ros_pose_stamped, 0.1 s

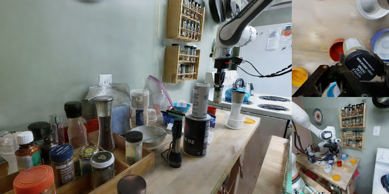R 407 -171 177, 1 0 -100, -10 99 -1, 50. Camera 110 721 313, 68 -70 -22, -72 -70 2
pose: {position: {x: 0.4073, y: -0.1713, z: 0.1770}, orientation: {x: -0.052, y: 0.999, z: -0.003, w: 0.003}}
gripper: {position: 0.0500}

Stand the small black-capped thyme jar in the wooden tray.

pose: {position: {x: 0.3994, y: -0.1277, z: 0.1891}, orientation: {x: -0.073, y: 0.997, z: 0.001, w: 0.001}}
gripper: {position: 0.0292}
